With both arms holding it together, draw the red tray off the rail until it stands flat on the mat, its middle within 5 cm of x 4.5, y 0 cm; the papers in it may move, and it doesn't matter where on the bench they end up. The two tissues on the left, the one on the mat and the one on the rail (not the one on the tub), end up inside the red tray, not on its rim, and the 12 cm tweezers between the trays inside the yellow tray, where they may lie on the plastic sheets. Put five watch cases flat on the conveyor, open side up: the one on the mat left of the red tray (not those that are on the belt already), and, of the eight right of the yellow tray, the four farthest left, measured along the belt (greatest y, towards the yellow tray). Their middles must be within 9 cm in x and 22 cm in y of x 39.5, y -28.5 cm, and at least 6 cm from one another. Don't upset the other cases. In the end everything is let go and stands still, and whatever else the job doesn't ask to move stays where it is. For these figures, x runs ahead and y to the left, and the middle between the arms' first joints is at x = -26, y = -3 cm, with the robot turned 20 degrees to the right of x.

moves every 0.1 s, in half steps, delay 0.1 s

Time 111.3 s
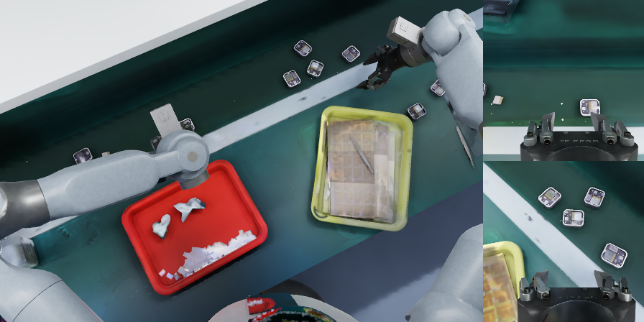C574 R585790385464591520534493594070e618687294 L455780344477585548589499546056e399677272

R563506469501496504500
R567508469501496504500
R565506467501496504500e534514470
R569506470499498504500e532516469
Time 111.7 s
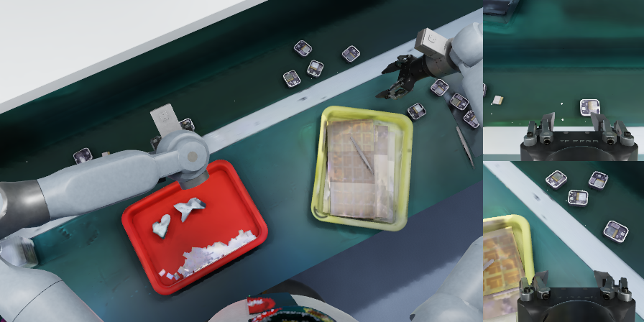C574 R598791379461590520531493595070e625688288 L455780344477585548589499546056e399677272

R564504471501498504500
R566504473501498504500
R567506469501498504500
R566506473
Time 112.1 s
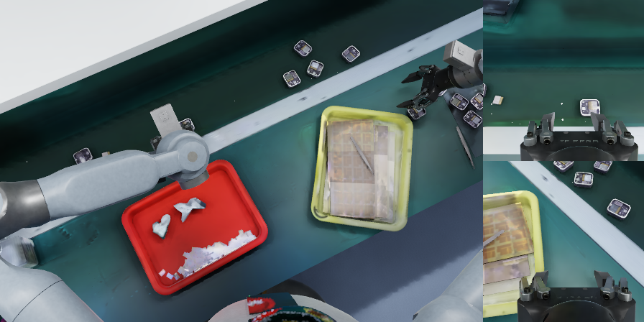C574 R611792373457588519529493596070e630690283 L455780344477585548589498546056e399677272

R560504474501500504500
R548502480
R544504484500498502500
R528500489
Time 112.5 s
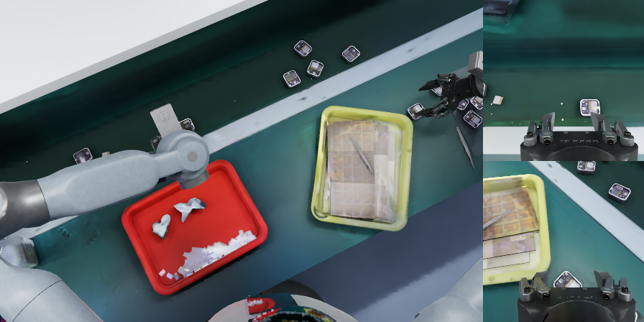C574 R622793368455587519528493596070e633691280 L455780344477585548589499546056e399677272

R524502492
R518500493
R522502492502500502500
R518500493
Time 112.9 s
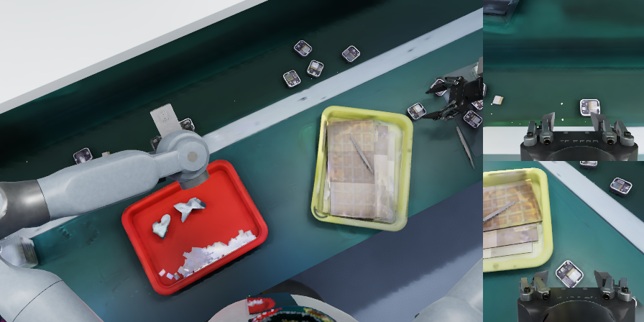C574 R626793367454587519527493596070e633692280 L455780344477585548589499546056e399677272

R518502491
R515500495
R513500494
R513500494
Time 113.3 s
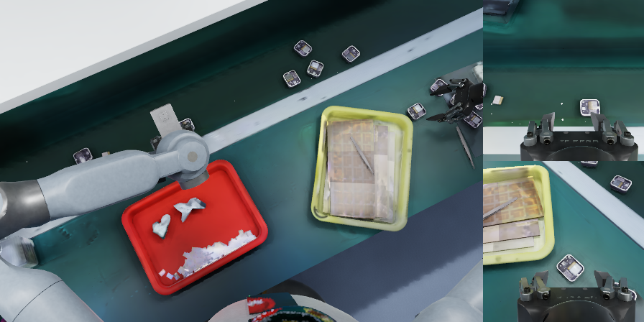C574 R629793365453586519526493596070e633693279 L455780344477585548589499546056e399677272

R509500496
R506500499
hold
hold
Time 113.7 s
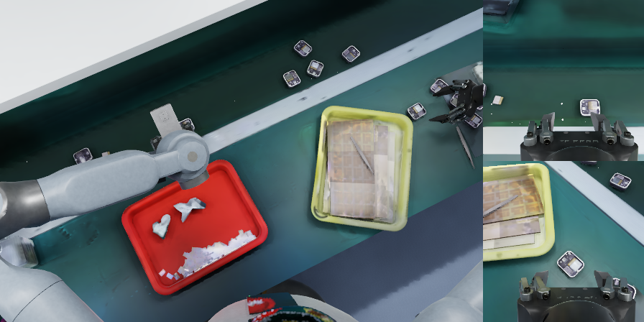C574 R630793365454586520527493596070e633693279 L455780344477585548589499546056e399677272

hold
hold
R483526503
R468552506
R471548503
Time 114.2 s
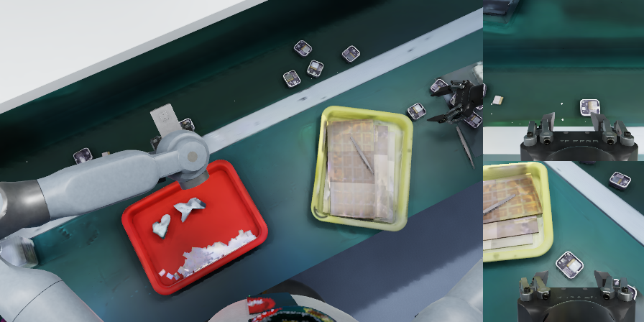C574 R628797366453586520527492596070e633694280 L455780344477585548589499546056e399677272

R483534503
R488528508
R491520504500500502460
R498506502500500502460
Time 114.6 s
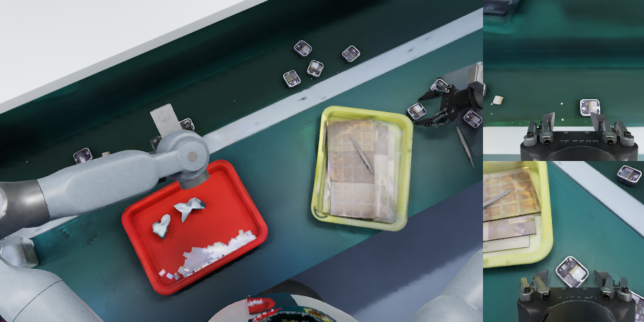C574 R623804366453586519526493596065e630698282 L455780344477585548589499546056e399677272

R508500501500500498467
R504500499500500498477
R502500500500500500477
R504500499500500500477
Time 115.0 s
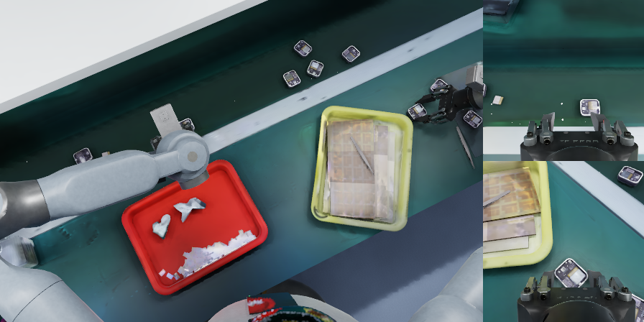C574 R623804367453586519526493596050e629699282 L455780344477585548589498546056e399677272

R502470500
R500440500
R499422504
R496426499
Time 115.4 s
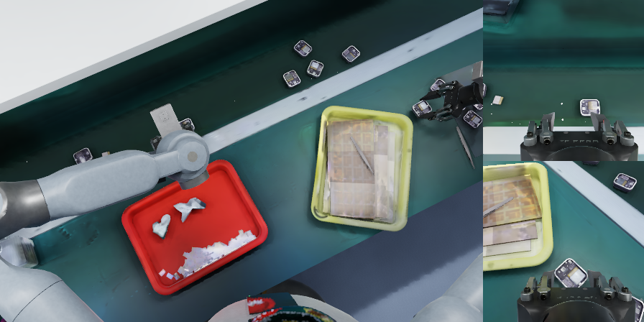C574 R624797367453586519527493596050e632695281 L455780344477585548589498546056e399677272

R494456501
R496486501
R498502498
hold
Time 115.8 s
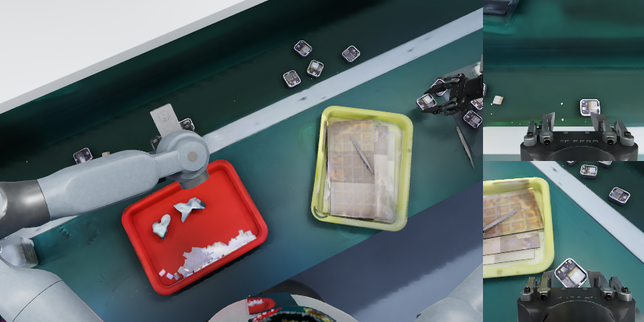C574 R624789367453586520526492596050e634690278 L455780344477585548589498546056e399677272

hold
R469500503
R440500507
R431496510
R435498509
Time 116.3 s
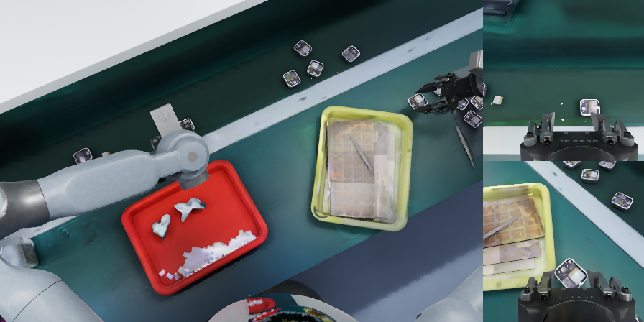C574 R618790368453586519527493596050e635689278 L455780344477585548589498546056e399677272

R431498512
R423498510
R423498510
R425498511
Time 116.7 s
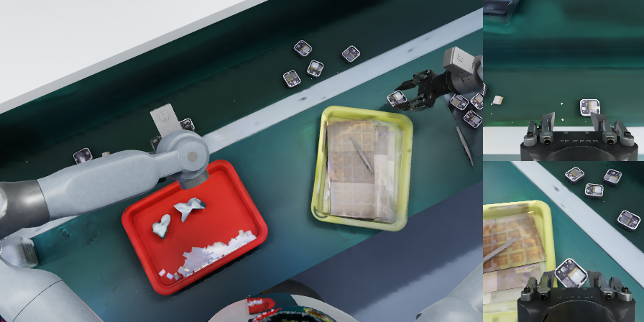C574 R605790369453586519527493596050e634688279 L455780344477585548589498546056e399677272

R425496513
R424494515e490512510
R424494515e488516512
R423498512
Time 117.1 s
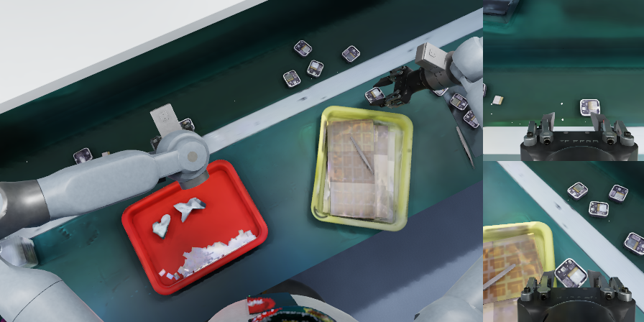C574 R589789372453586519526493596050e631689282 L455780344477585548589498546056e399677272

R425498511
R425498511
R427496511
R427496511
